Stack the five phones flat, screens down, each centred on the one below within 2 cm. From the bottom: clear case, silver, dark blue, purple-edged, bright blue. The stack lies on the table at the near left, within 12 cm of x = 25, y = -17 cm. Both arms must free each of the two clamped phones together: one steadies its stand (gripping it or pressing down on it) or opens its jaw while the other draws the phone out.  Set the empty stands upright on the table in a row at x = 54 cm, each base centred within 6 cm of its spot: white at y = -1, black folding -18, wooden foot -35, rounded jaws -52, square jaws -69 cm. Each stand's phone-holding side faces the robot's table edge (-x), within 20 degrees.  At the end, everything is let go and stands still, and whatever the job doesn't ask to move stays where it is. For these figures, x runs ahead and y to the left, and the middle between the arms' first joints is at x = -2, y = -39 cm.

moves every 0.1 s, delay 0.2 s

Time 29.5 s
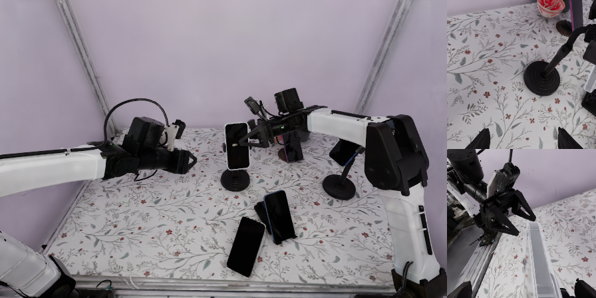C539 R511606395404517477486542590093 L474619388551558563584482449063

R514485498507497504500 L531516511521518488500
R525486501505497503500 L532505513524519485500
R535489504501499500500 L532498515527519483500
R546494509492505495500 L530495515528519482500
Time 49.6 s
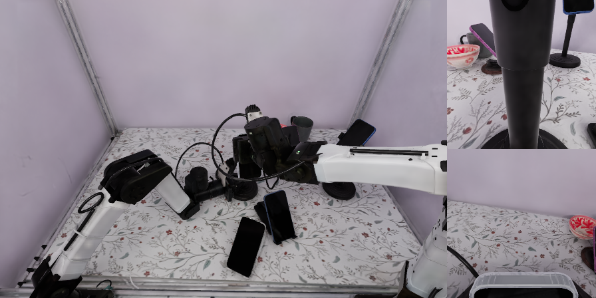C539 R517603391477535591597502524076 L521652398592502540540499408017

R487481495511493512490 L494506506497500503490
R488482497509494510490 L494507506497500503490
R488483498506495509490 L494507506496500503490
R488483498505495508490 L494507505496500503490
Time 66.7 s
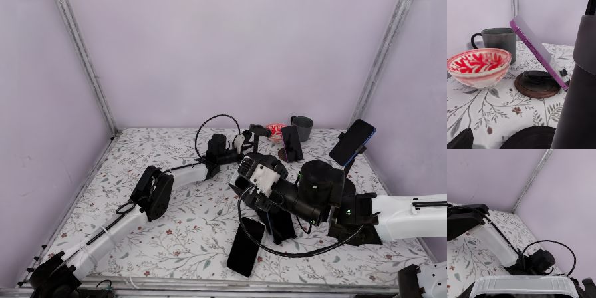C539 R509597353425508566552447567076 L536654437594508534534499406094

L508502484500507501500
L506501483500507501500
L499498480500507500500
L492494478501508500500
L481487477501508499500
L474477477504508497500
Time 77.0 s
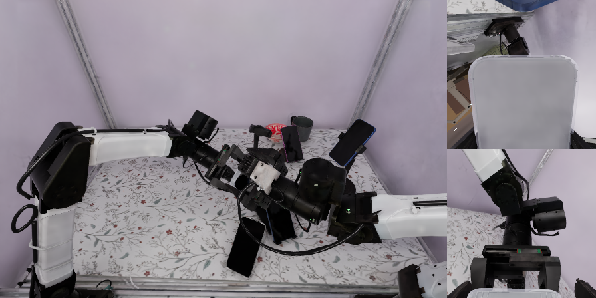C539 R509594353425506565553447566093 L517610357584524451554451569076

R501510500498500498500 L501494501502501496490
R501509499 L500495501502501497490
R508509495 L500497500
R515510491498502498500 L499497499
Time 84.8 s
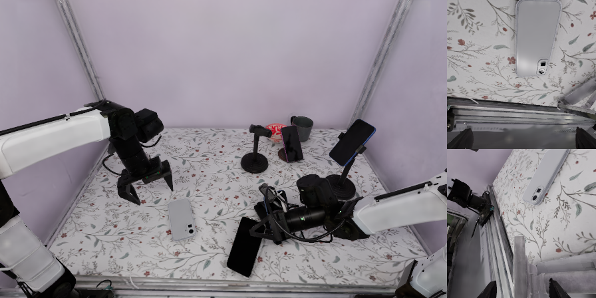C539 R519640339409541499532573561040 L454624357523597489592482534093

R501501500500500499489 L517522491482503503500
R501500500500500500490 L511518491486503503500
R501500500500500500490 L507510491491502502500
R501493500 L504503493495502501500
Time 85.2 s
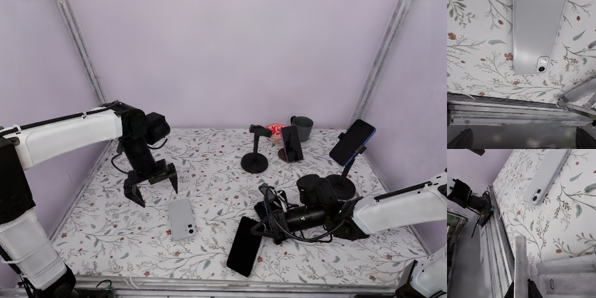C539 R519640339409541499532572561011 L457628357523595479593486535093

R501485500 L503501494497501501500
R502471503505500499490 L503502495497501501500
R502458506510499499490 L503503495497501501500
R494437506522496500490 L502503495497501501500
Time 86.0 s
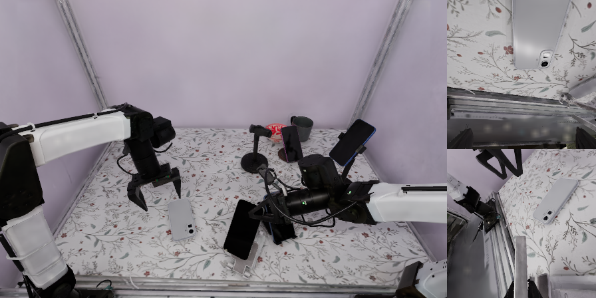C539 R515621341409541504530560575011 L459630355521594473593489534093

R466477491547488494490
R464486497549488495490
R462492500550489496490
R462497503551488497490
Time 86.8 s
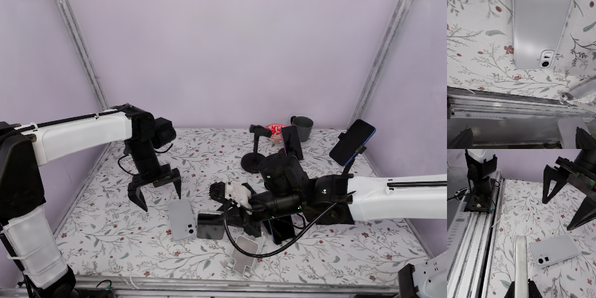C539 R494615331413548509501482598011 L459630355521594473593489534093

R457504515555487505490
R457509518555487505490
R457512519555487506490
R456516519551488507490
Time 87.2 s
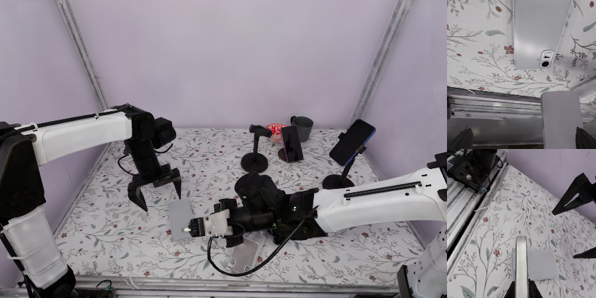C539 R484627333414548515482443580011 L459630355521594473593489534093

R455519519547490509490
R460508515537493510490
R465495511529495512490
R479485509519498510490
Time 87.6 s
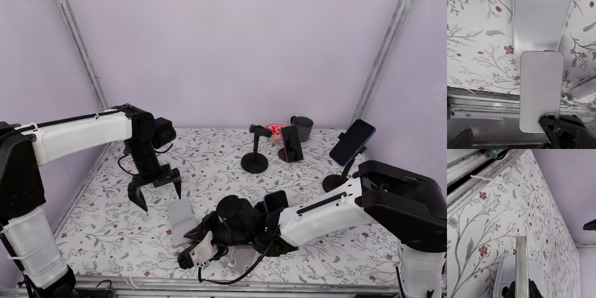C539 R473644337413545521469418548011 L459630355521594473593489534093

R487480508513500509490
R492476506509501509490
R492475506507501509490
R492476505506501509490
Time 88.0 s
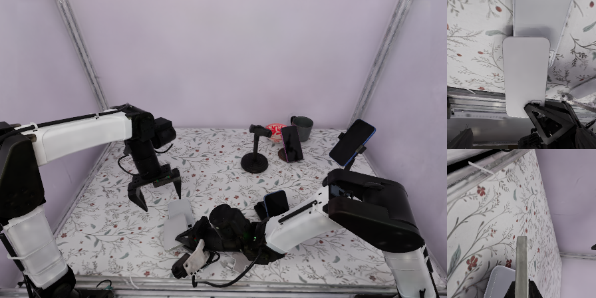C539 R468648338411540523469411533011 L459630355521594473593489534093

R493477505505501508490
R493479504504501508490
R495482503503501506490
R497488502502500504490
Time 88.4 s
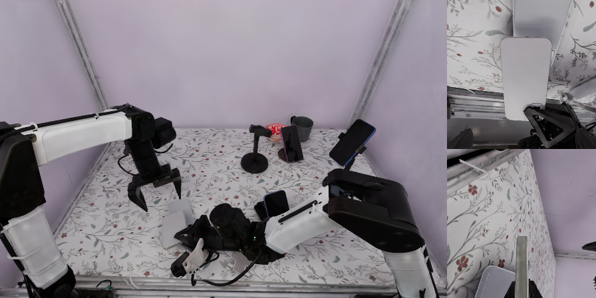C539 R467646339410536524472409531011 L459630355521594473593489534093

R499493500
R500496499
R500498499
hold
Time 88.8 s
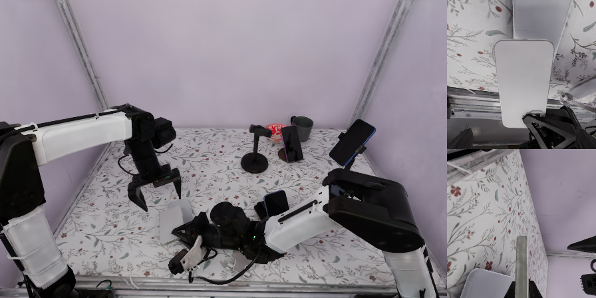C539 R466643340409532526476407528011 L459630355521594473593489534093

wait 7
L502506498
L504511496499500500500
L505519494498499500500
L505527491497499500500
L506532489497499500500
L507532490498498500500
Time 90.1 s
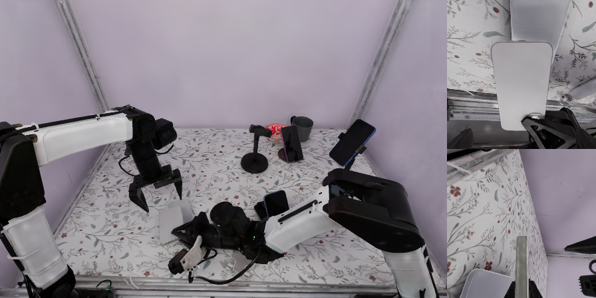C539 R466643340409532526476407528011 L459632354521594473594489534093

R500498500 L509531492
R500498500 L509530492
R500498501 L509527493
R500498501 L508524494500499498500
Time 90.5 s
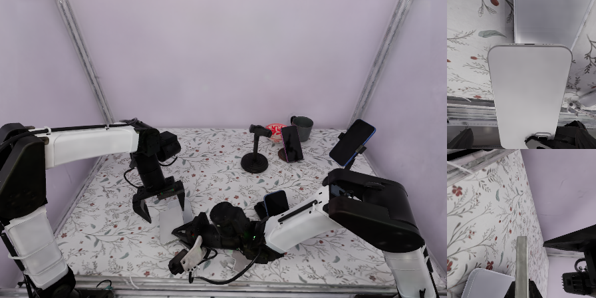C539 R466643340409532526475407528011 L460640351520593470594491534093

L506517496
L504511497
L502507497
L501506496
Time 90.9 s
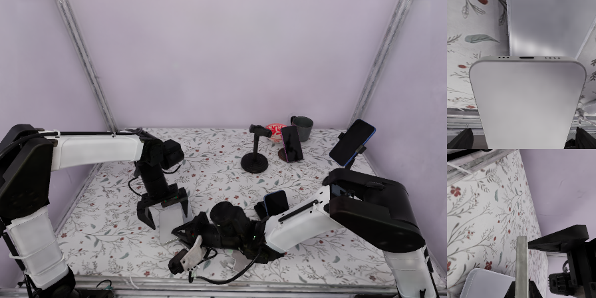C539 R466642340409532526475407528011 L462645350521593471594489533093

L500506496
L500506495
L500505495
L500503497
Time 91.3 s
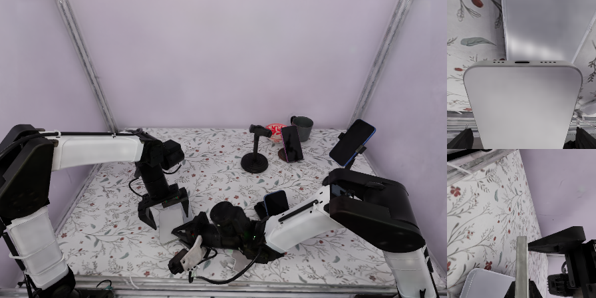C539 R466642340409532526475407528011 L462646350522593471593488534093

hold
hold
hold
hold
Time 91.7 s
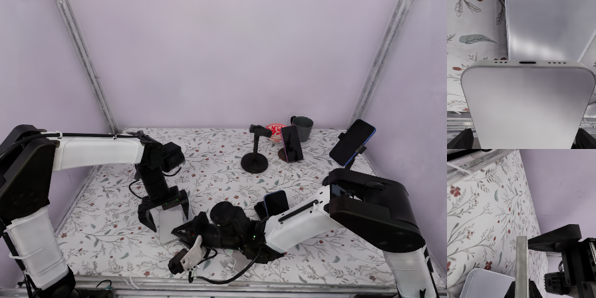C539 R466642340409532526475407528011 L462647350522593471593489534093

L500500500500500501462
L500500500500500501462
L500500500500500501476
L499500500500500501486
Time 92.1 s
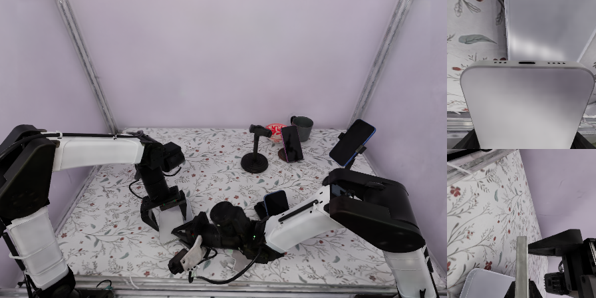C539 R466642339409532526475407528011 L463647350522593471593489535076

L499500500500500501486
L499500500500500501486
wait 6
R500500499500500500540
R500500500500500500540
R500501500500500500540
R502507500499501499540 L500497500
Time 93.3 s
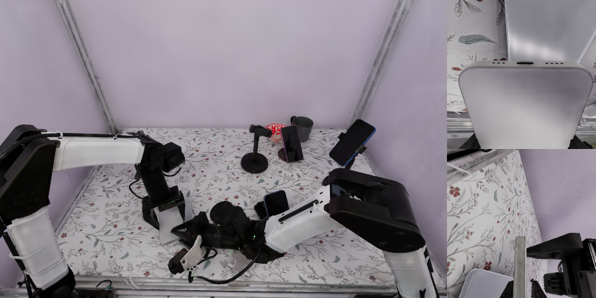C539 R466641340408531526476407528033 L462648349521593470593490535071

R503512499498500497540 L501496500
R503514499498501496525 L501496500
R504513499498501496505 L501496501
R503513499498500497500 L501496501
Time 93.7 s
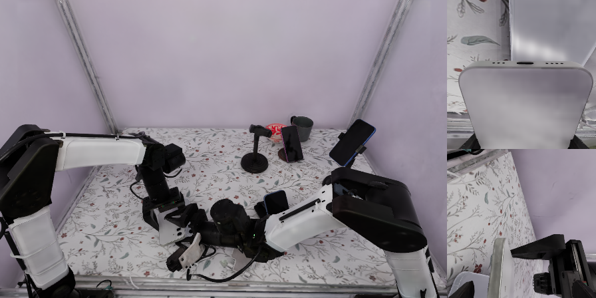C539 R465639340408528526479406527090 L462648349520593470593491535071

R503513499498500497500 L501496501
R503513499498500497500 L501496501
R503512499498501497500 L501496501
R503512500499501497500 L501496501
R503512500499500497500 L501497501
R511508497 L501497501
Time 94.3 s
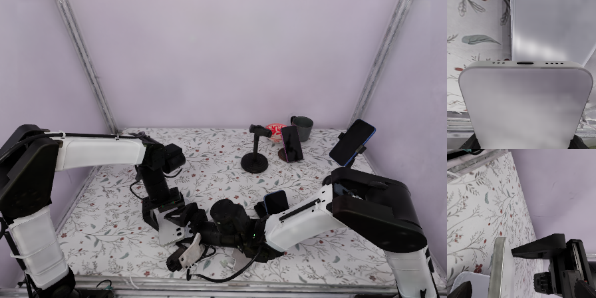C539 R465639340408529526479406527093 L462648349520593470593491535071

R519503495 L501499501
R536494495496505500500 L501499500
R547474498495510504500
R548450500488519508500 L498501511505500504490
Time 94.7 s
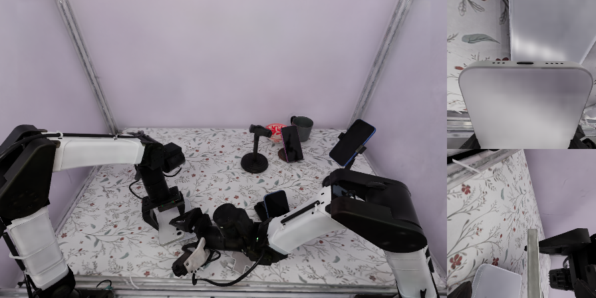C539 R470646338410535525472409530093 L462647349521593471593490535071

R544437504483527510500 L494503523510500510490
R539440507478533508500 L498500541518501515490
R540453509473535503500 L501498553524502519490
R542470513470537498500 L504515547522502519490
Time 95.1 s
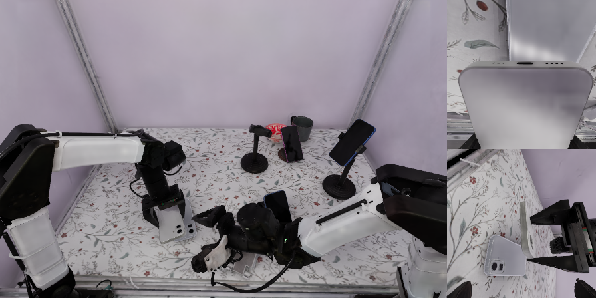C539 R484635336413536535482412544093 L462646352519595475594490534071

R541478517469537496500 L503532537519502518490
R538477518470537496500 L498546522512500514490
R539478517470537497500 L497549517509499510490
R541481517470537496500 L497543512506498506490
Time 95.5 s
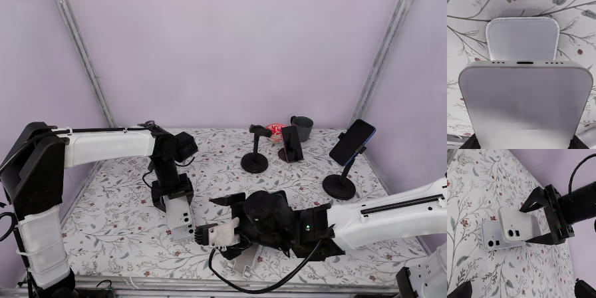C539 R494624338426546549501428569093 L465647363506600493596496529071

R543483517469538496500 L496537509505499505490
R546487518469539495500 L498527508504499504490
R548490520469540494500 L497521507504499504490
R549499519468539492500 L497518505503499504490
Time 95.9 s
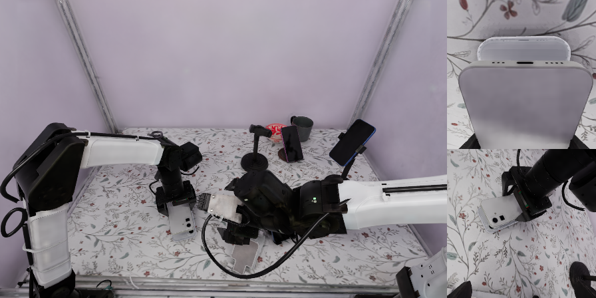C539 R501617341444563554524451584093 L465655365503600497596499529071

R549509517466538490500 L496517503502499504490
R549515513465537491500 L495517502502499505490
R548516510465536492500 L494517501501499505490
R548518509466536493500 L495516501501499505490
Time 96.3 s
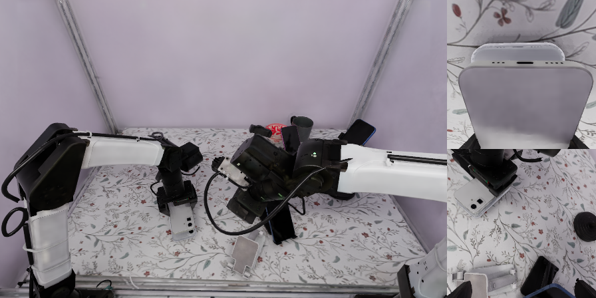C539 R512613349466580550555474579093 L466656366503600498596497529071

R547518509466535493500 L497510501501499503490
R548522510468534493500 L499503502
R549525511469532494500 L500499502
R543522506476525495500 L500498501
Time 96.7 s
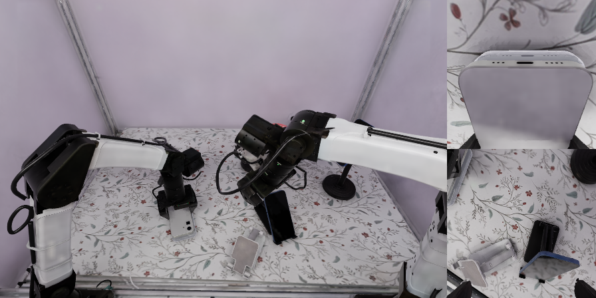C539 R525618356486594532580492559093 L464660366499600499595501530071

R534517503481518496500
R518507498489509498500
R509503494493504498500
R504501493495501498500
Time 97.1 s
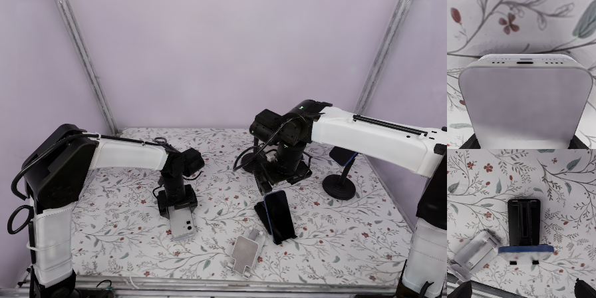C539 R537624362496599514593499536093 L464660367499600500595501530071

R503501494496500498500
R503501496496500498500
R503500497497499498500
R502500497
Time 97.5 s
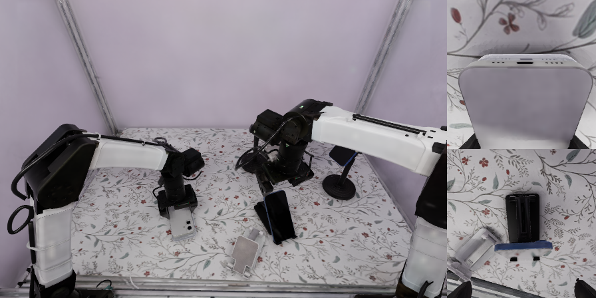C539 R538625361496599511594500534093 L464660367499600500595501530071

R501497498
R500496500
R500497501
R499498501
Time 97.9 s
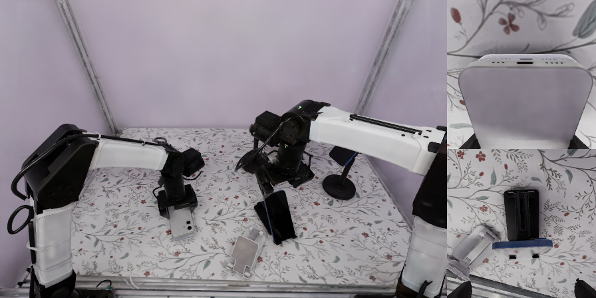C539 R539625360498600508594499534093 L464660367499600500595501530071

hold
hold
R500507501 L501499500500500499525
R499513501500499501500 L501499500500500499525
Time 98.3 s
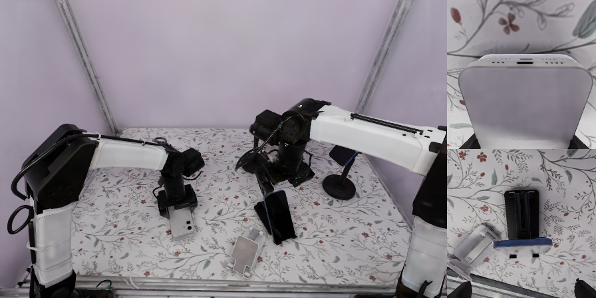C539 R538625360498600508594499534093 L464660367499600500595501530071

R500521500 L501499500500501499520
R500528499500498501500
R499529501 L500492500
R497528504502498502500 L500485500
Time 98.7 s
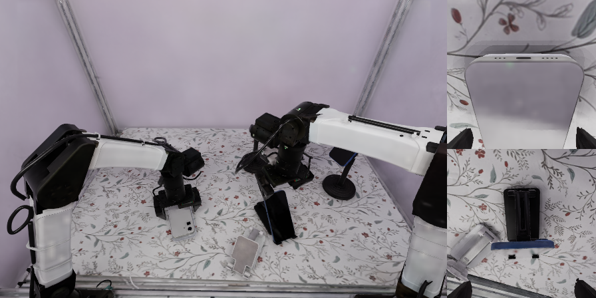C539 R539628359499600507594499535093 L464660367499600500595501530094

R496526506503499503500 L500473500
R495526506503499503500 L501462501
R496525505502500503500 L502460501
R497522505502500502500 L500463499
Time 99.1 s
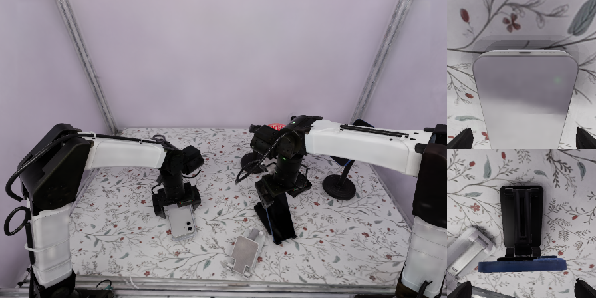C539 R539636359499600506593499537093 L464656367499600501595500530094

R497516505 L498478496
R498512504 L496489496497500503500
R500510503 L497496496497500502500
R501509501 L499498498
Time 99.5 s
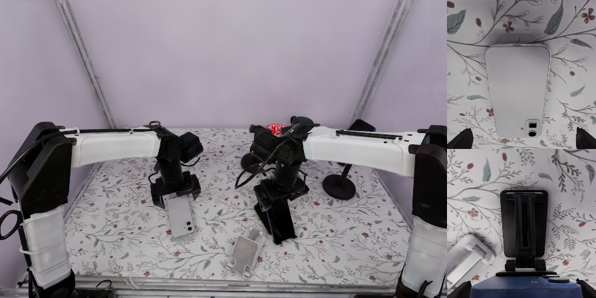C539 R538640360497600508593500537093 L465646368501600502595499530094

R502509500 L500498500
R502507500 L501498501
R501504501 L501499501
R500501501
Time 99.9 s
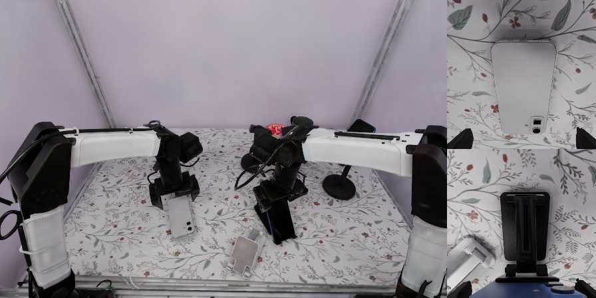C539 R538642360497600508593500537093 L464646367499600501595500530094

L501502499
L500502499
L500502500
L500503501
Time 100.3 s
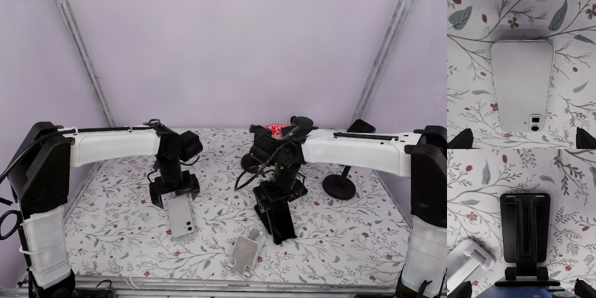C539 R538643360497600508593500537093 L465645367500600501595500530094

L500503500
L500503500
R501500500500500500462 L506501498500507496500
R501500500500500500462 L512498496500513490500
R501500500500500500476 L519492497503520481500
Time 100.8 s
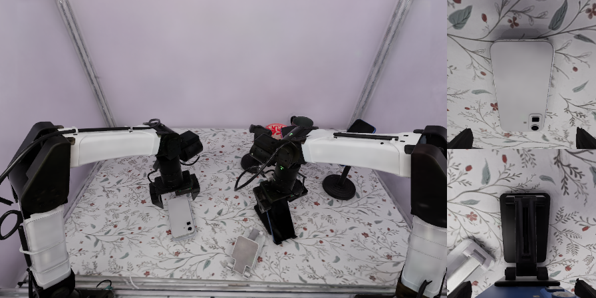C539 R538643360497600508593500537086 L465645367500600500595500530094

R500500499500500500484 L523487497506524472500
R499491498499500501484 L525481499510528465500
R498481498498499501484 L527475503513529459500
R493464495496499506490 L530474507515530456500
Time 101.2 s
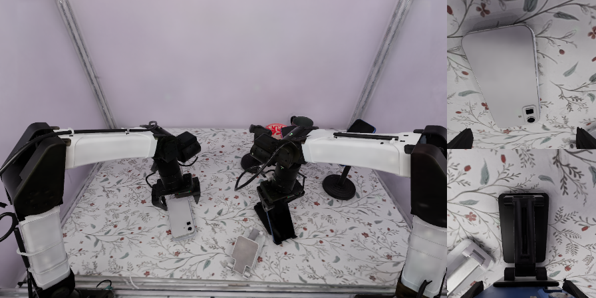C539 R538643361497600508593500537072 L468645364513599497598487514094

R487447493494498512490 L531475506516532455500
R476430495493497525490 L532475505516533455500
R468417495493496535490 L532472504517533454500
R461418496494493544490 L531469503519533454500
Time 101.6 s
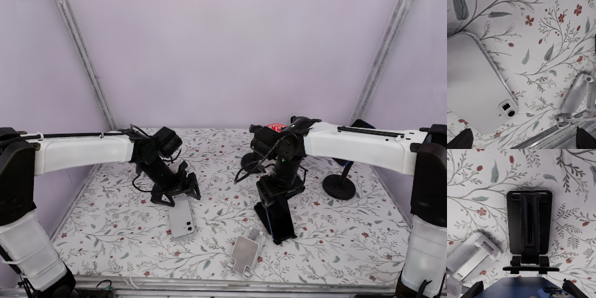C539 R536636360492600504593506537072 L473641365547588497587453488094

R454420496496490550490 L529467501519533453500
R450436497499487553490 L527469500519533453500
R446448502502484555490 L525472499518533454500
R448466507505482554490 L522479499516530458500
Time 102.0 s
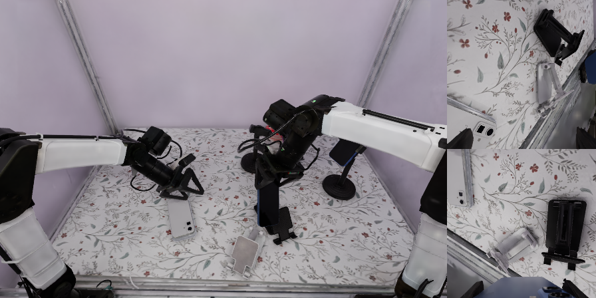C539 R528619361459591496584540536072 L479635367575565489557428461094

R450474511508481553490 L521478501514528461500
R452479515512480551490 L519475503513522467500
R454483517514480549490 L516473505511516473500
R456492520516480544490 L508477500508510481500
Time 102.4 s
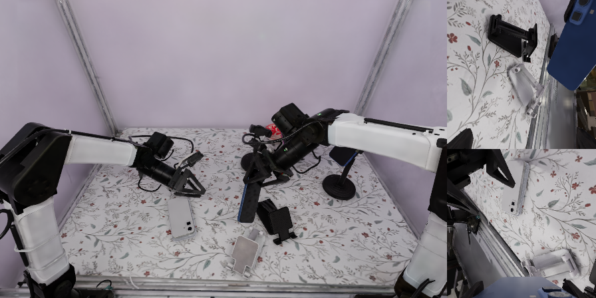C539 R518619363427568488559570541072 L485634367588539472519419445094

R460502521516481540490 L504482498505507487500
R468498517516484533490 L502486498503505490500
R474489512516486528490 L502489499502503492500
R482475506514489521490 L501492498500502494500
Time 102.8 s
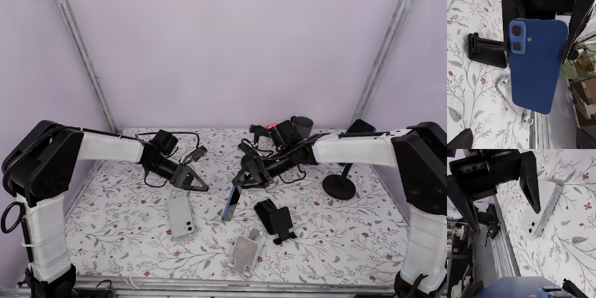C539 R509628368412543482529581551072 L488630368590529467503421438094

R487468502511491517490 L500492498500502494500
R491470499508493513490 L500494498500502495500
R493473499506494511490 L500496499500501496500
R494476499505495509490 L500498500
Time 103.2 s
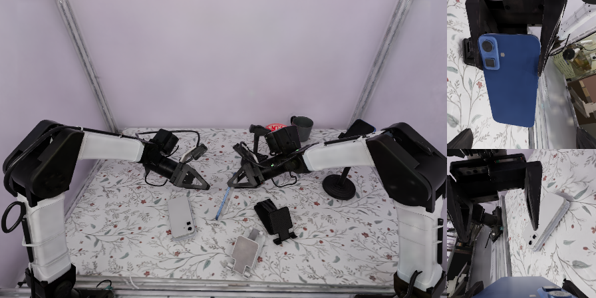C539 R505630371408533480516580558072 L488629368590526465498422438094

R494477498505495509490
R495480498504496507490 L498502500
R496483499503497506490 L498503499
R497487500502498503490 L498503498
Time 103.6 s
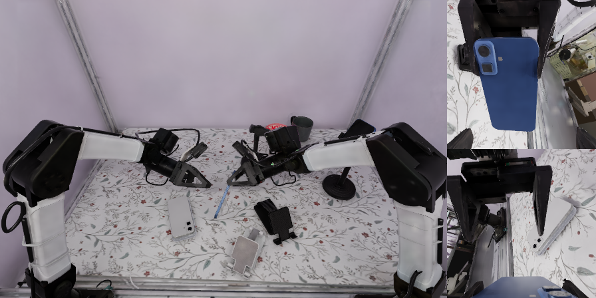C539 R504628371407529478511579560072 L489627368591523464494423437094

R498490501 L499503498
R498493501
R500497500
hold
